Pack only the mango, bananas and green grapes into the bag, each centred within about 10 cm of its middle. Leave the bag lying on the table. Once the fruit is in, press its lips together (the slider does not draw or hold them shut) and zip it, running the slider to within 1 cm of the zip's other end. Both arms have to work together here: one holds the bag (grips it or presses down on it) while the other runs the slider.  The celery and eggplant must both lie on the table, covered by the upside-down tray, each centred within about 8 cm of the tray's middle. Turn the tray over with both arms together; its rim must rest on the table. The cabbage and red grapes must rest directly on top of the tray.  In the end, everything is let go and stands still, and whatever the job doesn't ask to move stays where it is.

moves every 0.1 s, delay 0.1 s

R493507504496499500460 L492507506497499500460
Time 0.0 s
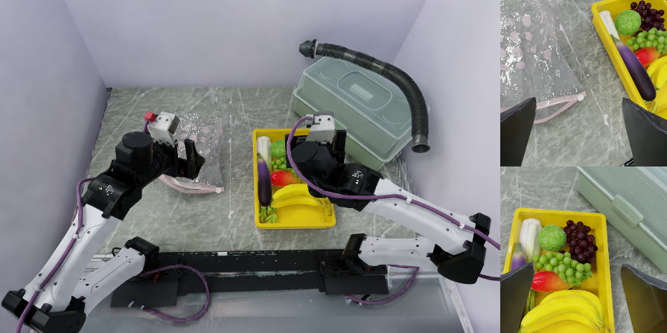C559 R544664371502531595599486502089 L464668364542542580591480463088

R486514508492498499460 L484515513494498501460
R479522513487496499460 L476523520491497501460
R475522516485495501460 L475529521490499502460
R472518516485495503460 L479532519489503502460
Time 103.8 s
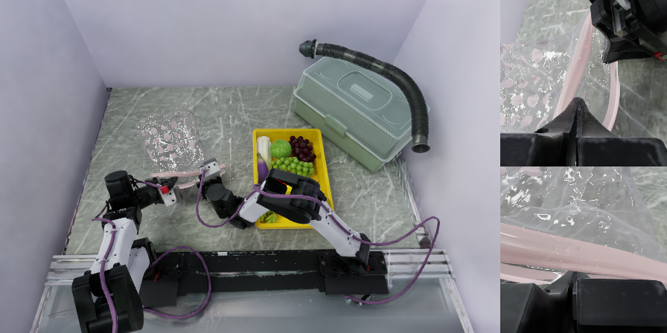C559 R462729381447516583585504553000 L448710367570529565536565433002

R509522495496500492500 L498499502
R511523491496500491500 L498496501
R513523487496500491500 L498493500
R513523487496500491500 L499490500
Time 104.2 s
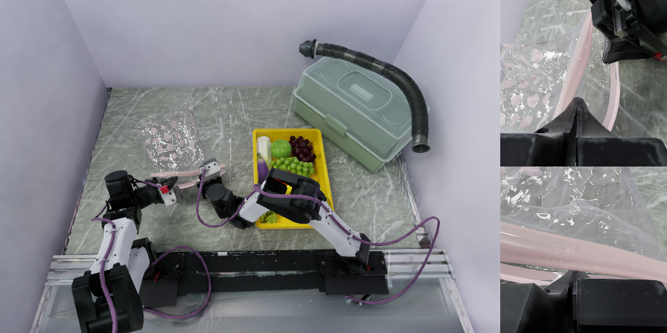C559 R462729381447516583585504553000 L448709367570529565536565433002

R513523488496500491500 L499488499
R514524488496501491500 L499488499
R515525485496500490500 L498487499
R516525485496500490500 L498489500
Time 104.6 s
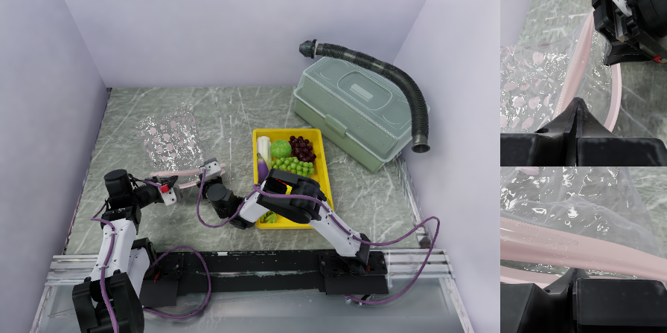C559 R462729381447514584585505553000 L448707366570529565535565432002

R516525486496501490500 L497491501
R516516486495501489500 L496492503502498501499
R516507486495501489500 L496491503503498501499
R520499480494501489500 L496492504503498501499
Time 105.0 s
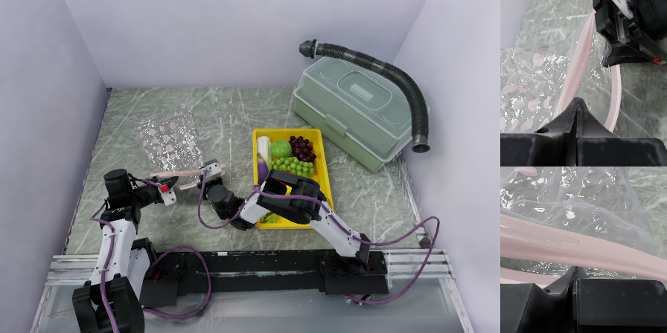C559 R462728380447515583584504553000 L449706366571530564536563431002

R522491474494501490500 L496492504503498502499
R524485466494501491500 L495493505503498503499
R523479459494500493500 L495494505503498503499
R523474458494500494500 L495498504503498503499
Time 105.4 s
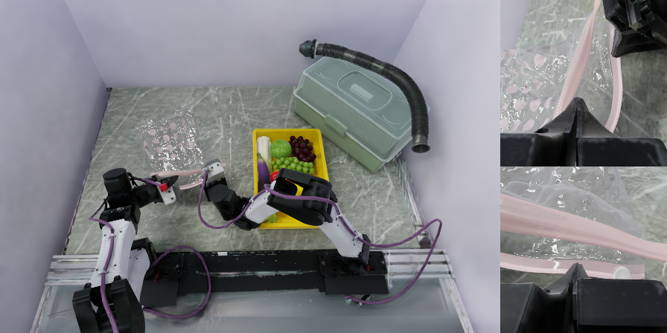C559 R468725375449523583585499553000 L449704366571529565536564432002

R525471459494500496500 L496501502502498502499
R528466472493498496500 L498504502499496502499
R530457485492496498500 L500509499493493501499
R527450495493494501500 L501514498489491500499
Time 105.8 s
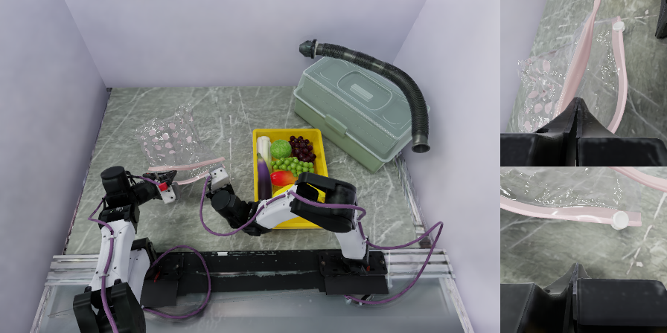C559 R477721365450535579583492556000 L448700368569526567535570438002

R525448502492492502500 L502515497485488498499
R526454505491490500500 L499517498482485497499
R527459505490488498500 L498519498480482497499
R518468500492489498500 L496521497481484497499
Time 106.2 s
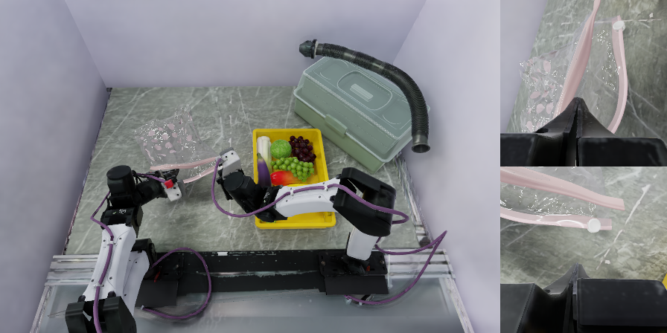C559 R486709370447543573580496560000 L451698369565528571538568438002

R512467507494488499500 L495524496480483497499
R506464516496488501500 L494526495479481498499
R507459526496487502500 L496526495478480498499
R504458522499490504500 L496524494481483499499
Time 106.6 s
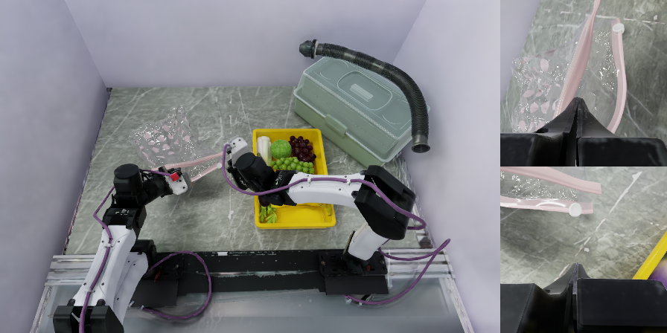C559 R493707376447555565576496565000 L453698369559533574546562436002

R499458522500489505500 L492524494482481499499
R495462524501488505500 L491526494482479500499
R495463533501488504500 L493525492482479501499
R495468531502491504500 L493523493485482501499
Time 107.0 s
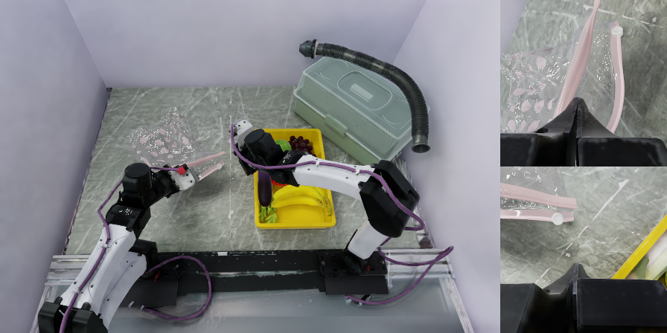C559 R496701385443558559571499570000 L455699368551538577553556437002

R491478530500491503500 L488522494486482502499
R487484529499490503500 L487523495487483502499
R483482536498490505500 L489523494487484503499
R480484542496494509500 L491522494488488503499
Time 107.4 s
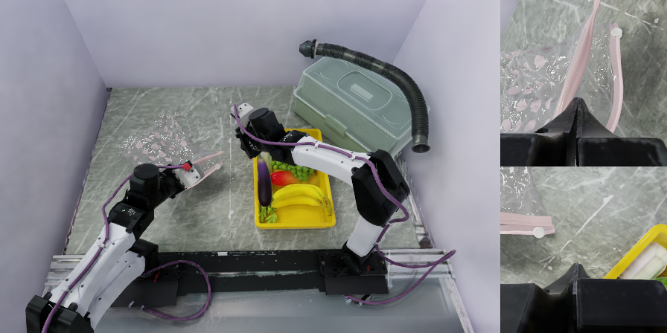C559 R496701395442562554569501573000 L455699368544541580559554440002

R475486540494497513500 L489521494489490503499
R471486531493498515500 L487522494490491502499
R466488527492500517500 L489521494491493502499
R463488528491502518500 L490521493491494502499
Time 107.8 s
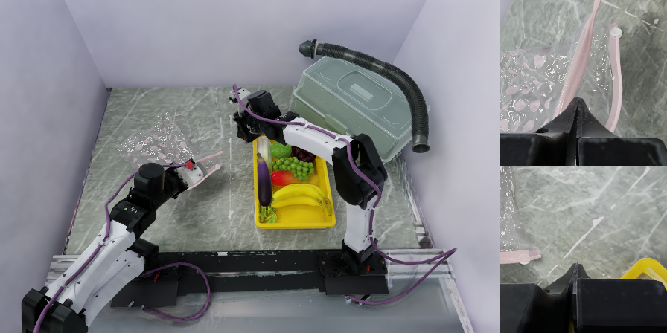C559 R492706409439564546568513572000 L455699368540543581562552441002

R462486530491503519500 L492520494492495503499
R461490531490503519500 L494517494493497502499
R463493528489503518500 L496513496495498502499
R469489520492503516500 L498508497
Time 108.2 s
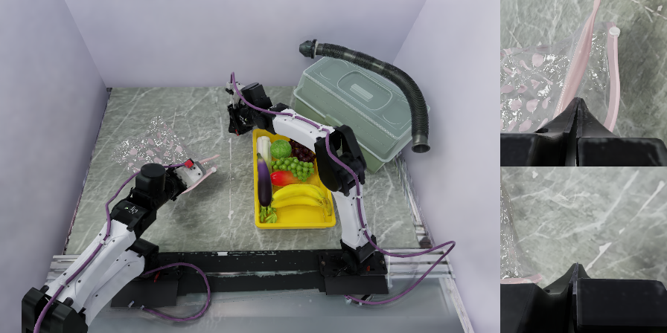C559 R484710417434563542569527568000 L453702367536548580564549441002

R469493516493502514500 L500506497
R469495513493501512500 L500505498
R471488512496500512500 L500505499
R474492511496500511500 L500504499
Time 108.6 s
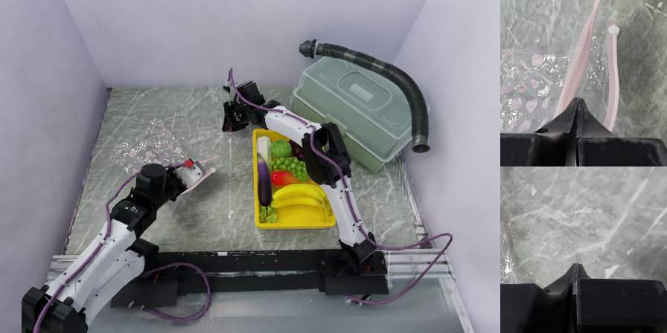C559 R476717424431562537568540561000 L453703367535549580565549441002

R478493506496500509500 L500504499
R476490509498500510500 L500503499
R478487509499500509500
R480486507499499508500
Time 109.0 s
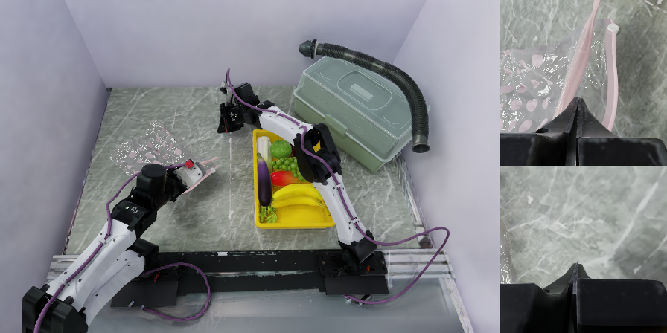C559 R473724425430563533568546557000 L453704366535550579565548441002

R481483507500499508500
R482480507501499508500
R484481505501500508500
R484481505501500508500
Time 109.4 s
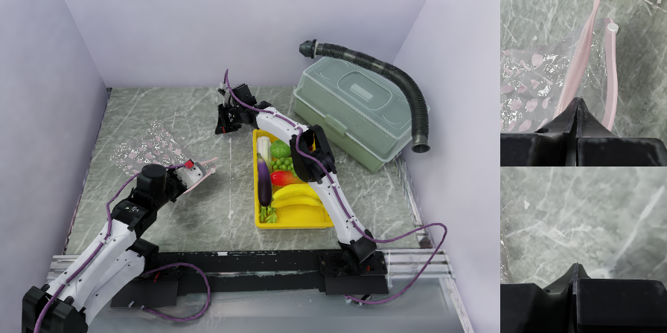C559 R471726426429564530567548556000 L453704366535550579565548441002

R484482506501500508500
R484480507502499508500
R486478505503499507500
R487476504503499507500
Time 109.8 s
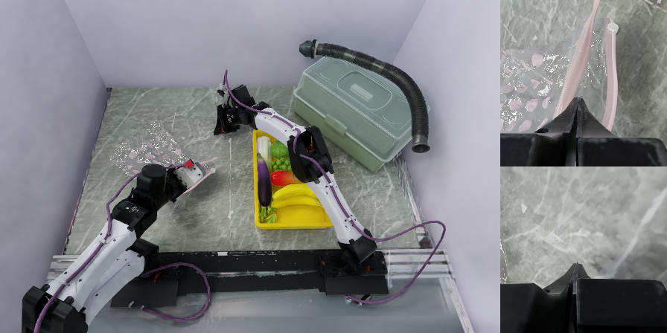C559 R470729427429564529567551554000 L453704366535550579565548441002

R488474504504499506500
R488473504504499507500
R488473504505499507500
R489475503504499506500
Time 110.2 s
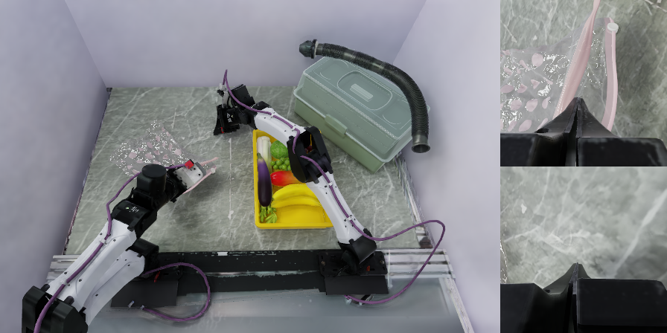C559 R469728426428564528567551554000 L453704366535550579564549441002

R489475504505500506500
R490476504505500505500
R492479504505500505500
R495482503504500503500
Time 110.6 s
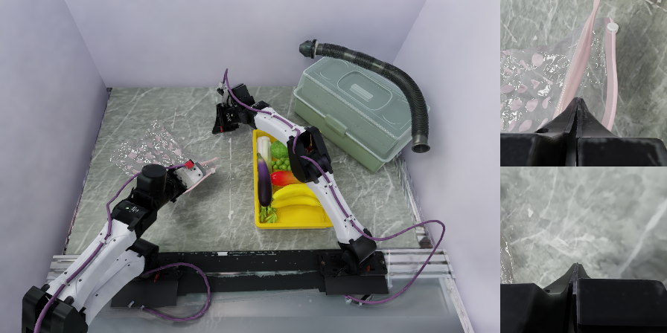C559 R468727427427561529566553554000 L453704366535550579564549441002

R496484502503500503500
R498486501
R499487500
R499489499
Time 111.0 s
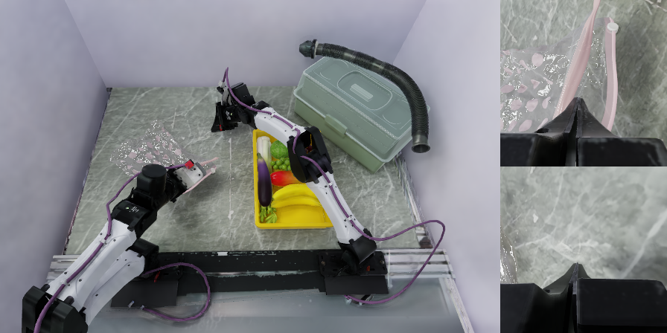C559 R467725428425559531565553555000 L453704366535550579564549441002

R499492499
hold
R501506498
R501509498
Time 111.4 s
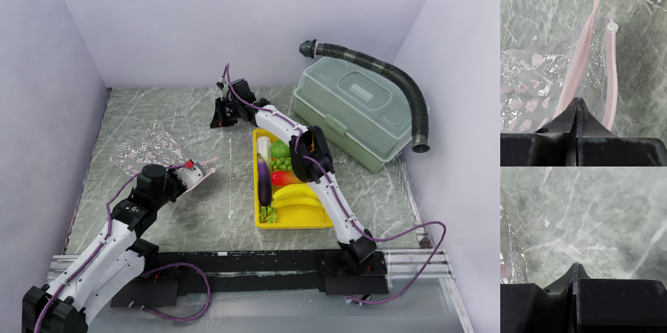C559 R467720429424557532564553556000 L453704366535550579564549441002

R501509498
R501509498
R501509497
R501509498
R501509498
R501509498
R501508498
R501508498 L500503500502501498499
R501508498 L500506499504503497499
R501508498 L501509499505504496499
R501508498 L502508499506505495499
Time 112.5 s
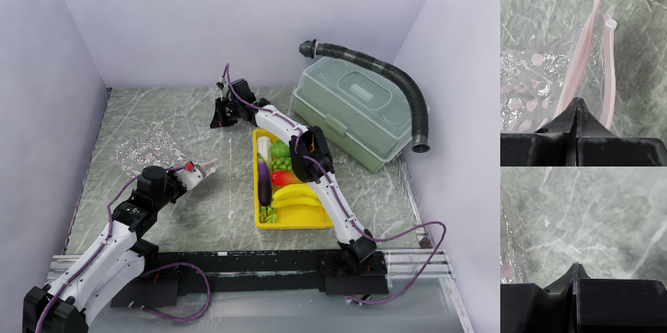C559 R467720429424557532564553556000 L452708366535549580564549441002

R501508498 L504505500507506495521
R501507498 L506503501508507494521
R500507498 L507498502507506495518
R501507499 L508489505508505496500
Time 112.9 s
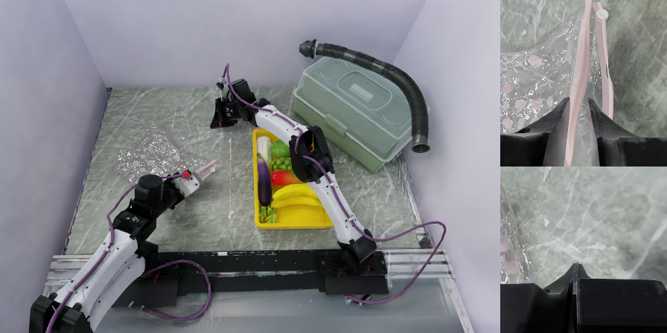C559 R467721428425557532564553556000 L451713364538548579564548440021

R500506499 L510471500506503497500
R500505499 L511460494503501498500
R500504499 L509450487499499500500
R500502499 L505443485496495500500
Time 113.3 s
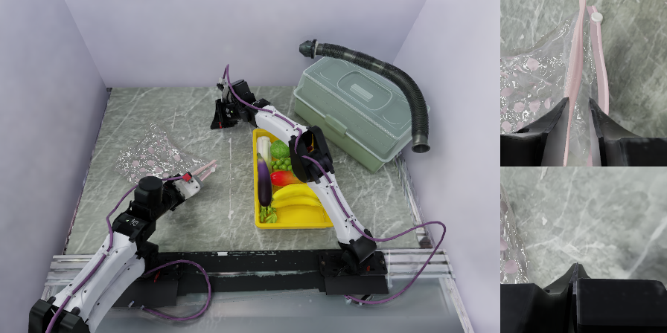C559 R467722428425558531564553555000 L453710363541546579562549439021

L493458488493487496500
L483476491490481493500
L474492494488476489500
L471492497488474486500
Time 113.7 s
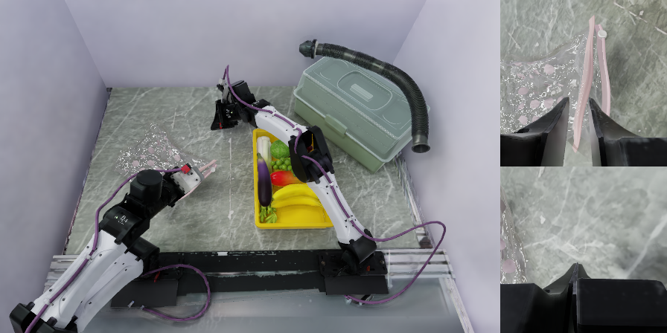C559 R467722428425558531564553555000 L453698359536549579568544442021

L471486500491473484500
L473481502493474482500
L476481502493475482500
L477482502493476481500
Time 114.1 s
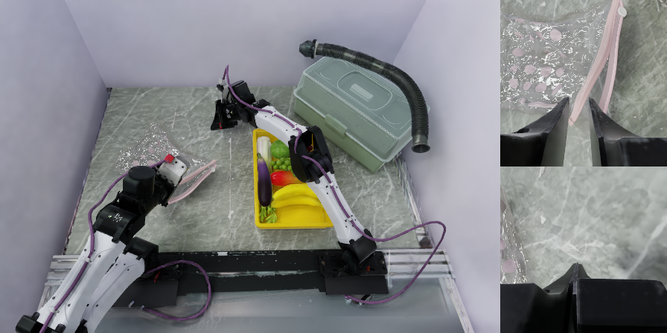C559 R467722428425558531564553555000 L443697359520554582586530459021

L480482501493477481500
L482483501494478480500
L483484501494479480500
L484486502495479480500
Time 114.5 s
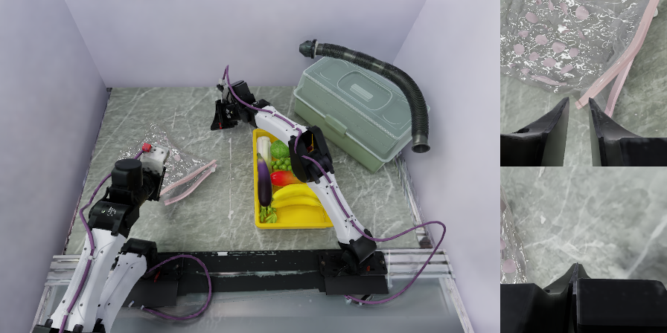C559 R467722428425558531564553555000 L434695358506559581597515481021

L484488503495479481478
L485490505495479481478
L483492507496479481487
L482494509496479481500
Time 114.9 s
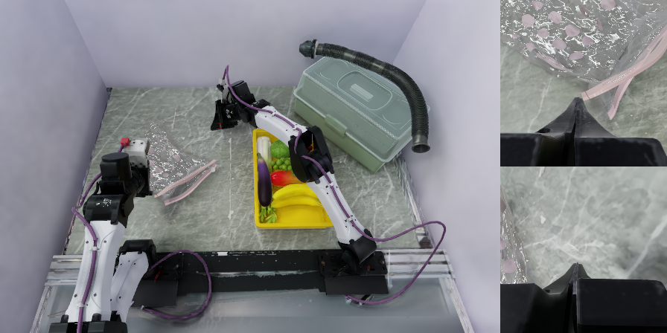C559 R467722428425558531564553555000 L427696358497566575600500504000

L481496510497479482500
L482497512498479482500
L482498514498479482500
L481498516499478483500
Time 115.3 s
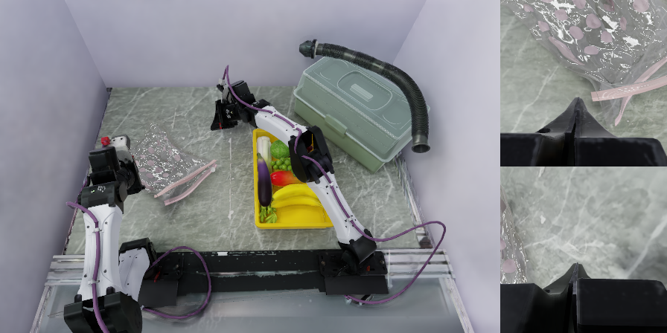C559 R467722428425558531564553555000 L419701359490574567595487528000

L480497518500478484500
L479495520501477485500
L478494521502477485500
L478496522502477485500
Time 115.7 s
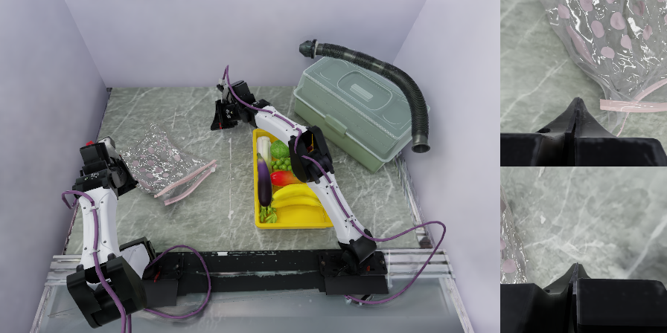C559 R467722428425558531564553555000 L413707360487582556583478551000

L482502521503480488500
L486506519504484491500
L490506518505488494500
L491505515505491495500
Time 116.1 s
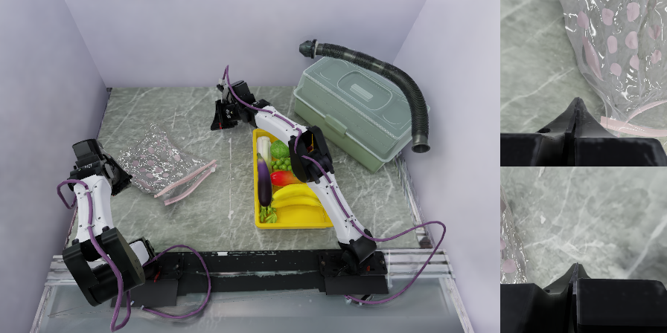C559 R467722428425558531564553555000 L409711362487585551572473564000

L493508511504493496500
L495507509504494497500
L497506508505495498500
L497505508504496498500
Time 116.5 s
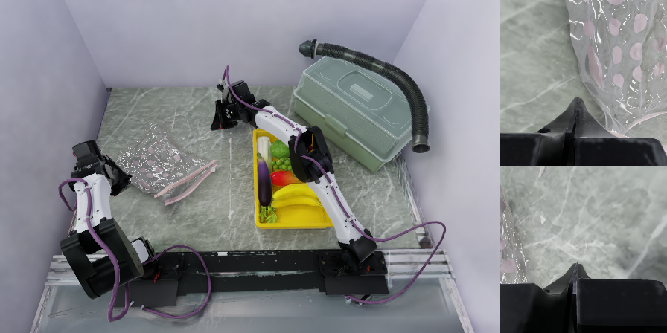C559 R467722428425558531564553555000 L407715363486585550568471568000

L496504508504496498500
L496503509504496498500
L496504508504496498500
L497502508504497498500
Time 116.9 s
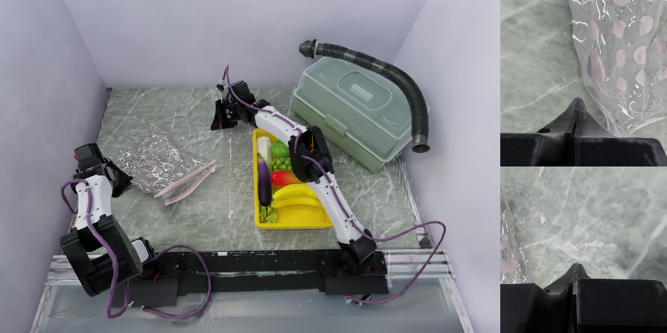C559 R467722428425558531564553555000 L407718363486586550566471569000

L497499508504497499500
L497497508504498499500
L497496507504498499500
L498496506504498499500
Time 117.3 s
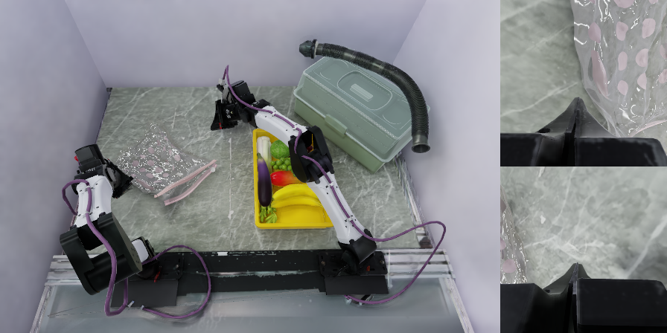C559 R467722428425558531564553555000 L407719364486585550565470570000

L498496506503498499500
L499497505503498499500
L500497504
L500498503
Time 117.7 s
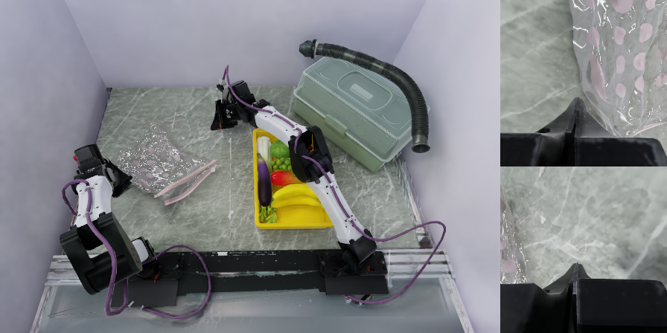C559 R467722428425558531564553555000 L406718365485585551564469570000

L500498501
hold
hold
hold
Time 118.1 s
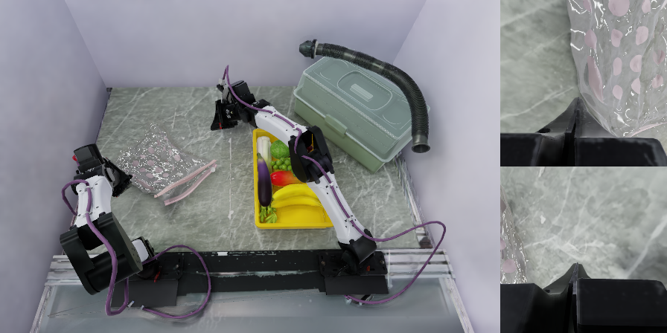C559 R467722428425558531564553555000 L406718365485584552563467570000

hold
L503490498501505503536
L505480496503508506536
L509466494505514510530
L513455492507519513500
L511463494505517511500
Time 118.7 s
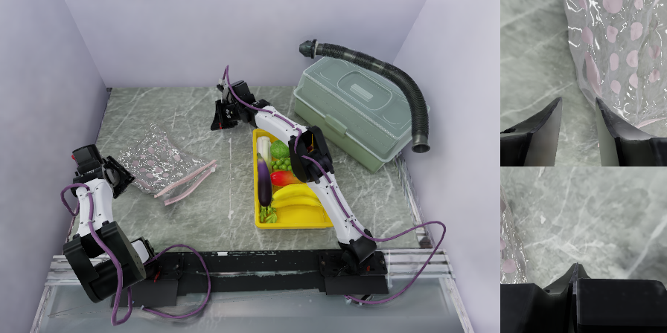C559 R467722428425558531564553555000 L407712364484580557569468565035

L515469494504519512500
L519478492503520513500
L525482491504523515500
L526481491506523517500
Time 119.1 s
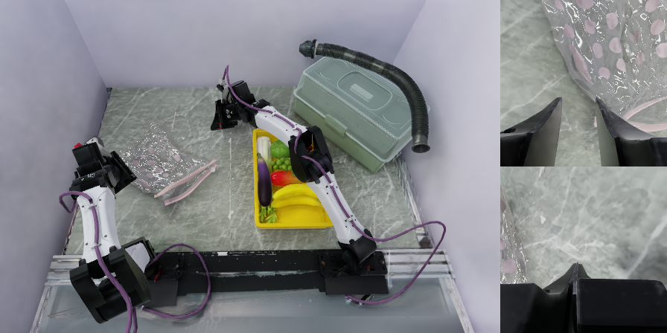C559 R467722428425558531564553555000 L411704363485576564581472552035

L526485490506523518500
L525492489504522519500
L523496487503521519500
L520496488504519520500
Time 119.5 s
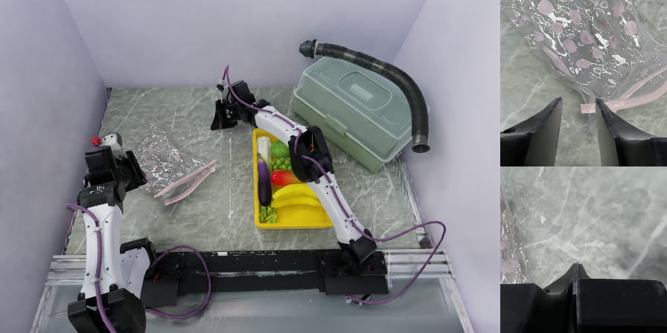C559 R467722428425558531564553555000 L423697362493566575595481525035

L518496489505519520500
L518497490505518520500
L517500491505518521500
L517502493505517521500
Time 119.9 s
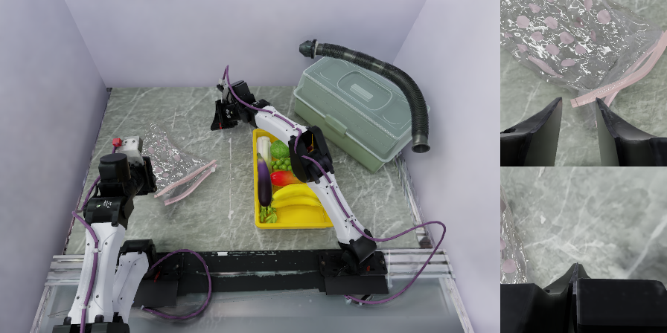C559 R467722428425558531564553555000 L432694359501558581600495502035

L516505495506517521500
L514506497507516521500
L514507500509516521500
L515506503512516521500
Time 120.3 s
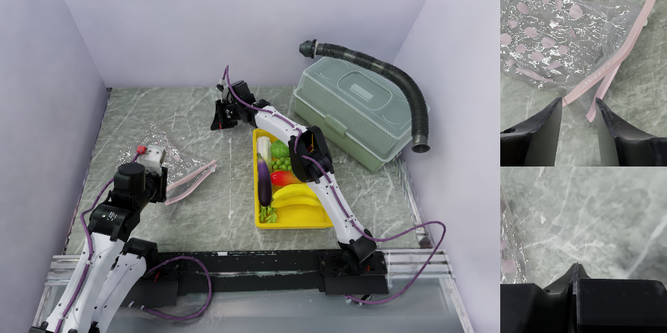C559 R467722428425558531564553555000 L440697356511556582597511480035

R507489496505499498500 L516507506513516520500
R514477491509498496500 L516507507513516519500
R522465486514497494500 L513504509513513517500
R522444489521497494500 L512501509513512516500
